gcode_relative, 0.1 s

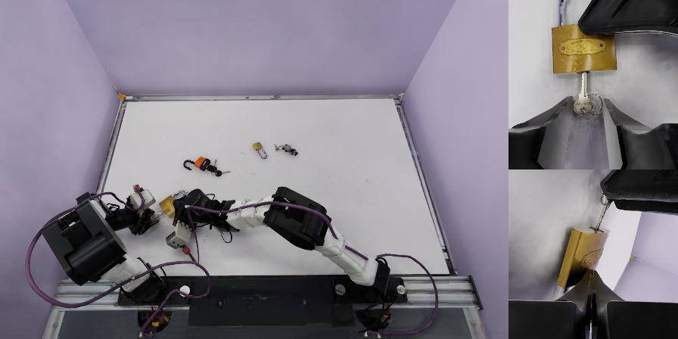R 270 279 27, 21 83 -51, 11 50 86, 0. L 228 342 29, 52 -63 -58, -79 -62 -4, 29. Camera -156 7 953, 51 1 -86, 0 -100 -2

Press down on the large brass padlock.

T2 G91 G1 X0.4 Y-0.5 Z-0.3 A-0.3 B-0.3 C0.0 S0.0
